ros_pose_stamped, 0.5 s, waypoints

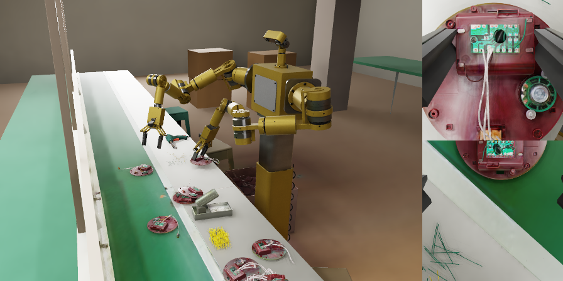R 593 -241 114, 26 24 -94, 67 -74 0, 89. L 342 -172 53, 24 -40 -88, -87 -50 0, 57. Camera 946 1673 856, -33 -88 -34, -94 35 0
right_pose: {position: {x: 0.5927, y: -0.2405, z: 0.1143}, orientation: {x: -0.918, y: -0.353, z: -0.167, w: 0.065}}
right_gripper: {position: 0.0892}
left_pose: {position: {x: 0.3422, y: -0.1719, z: 0.0528}, orientation: {x: 0.841, y: -0.485, z: 0.209, w: 0.119}}
left_gripper: {position: 0.0569}

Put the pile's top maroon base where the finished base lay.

right_gripper: {position: 0.0908}
left_pose: {position: {x: 0.3384, y: -0.1756, z: 0.0432}, orientation: {x: 0.840, y: -0.486, z: 0.210, w: 0.119}}
left_gripper: {position: 0.0162}
